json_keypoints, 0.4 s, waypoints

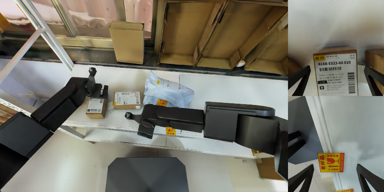R 398 3 23, 0 1 -100, 96 -30 -1, 77. L 562 265 75, 32 -4 -95, -10 -100 1, 99. Base. Camera 218 24 651, 50 0 -87, -1 -100 0
{"right": {"points": [398.9, 2.2, 143.5, 352.1, 17.2, 23.8, 444.6, -11.4, 23.2]}, "left": {"points": [524.4, 270.2, 188.3, 556.7, 205.6, 75.4, 568.0, 324.1, 73.7]}, "base": [0.0, 0.0, 0.000]}

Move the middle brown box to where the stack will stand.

{"right": {"points": [392.6, 1.9, 133.4, 344.3, 17.1, 14.5, 436.4, -11.1, 12.5]}, "left": {"points": [523.5, 280.8, 246.6, 533.4, 200.4, 139.7, 591.2, 305.3, 133.4]}, "base": [0.0, 0.0, -0.001]}
